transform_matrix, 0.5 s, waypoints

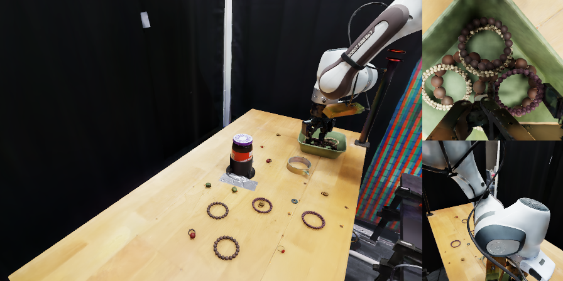R 510 -196 44, -1 0 -100, 57 82 -1, 59. Camera 357 658 484, 55 -67 -50, -78 -63 -1
matrix: -0.825 0.565 -0.012 0.510 0.565 0.825 -0.003 -0.196 0.008 -0.009 -1.000 0.044; gripper: 0.059

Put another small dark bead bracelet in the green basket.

matrix: -0.826 0.563 -0.002 0.514 0.563 0.826 0.001 -0.196 0.002 0.000 -1.000 0.039; gripper: 0.019
